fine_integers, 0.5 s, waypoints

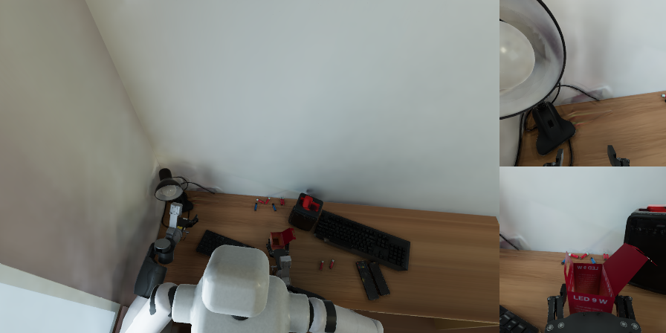R 333 -137 78, 98 19 -10, 19 -98 -4, 66. L 401 293 127, 81 -10 -58, -13 -99 0, 70. Camera -89 -8 1362, 54 2 -84, 9 -100 3
33295,-13688,7784,-22117,-1679,-19961,6566,40075,29278,12704,27331,-1736,14143,7011

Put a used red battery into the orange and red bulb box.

29853,-14458,8965,-22231,-1669,-19828,6632,40105,29253,12714,27328,-1726,14148,7030
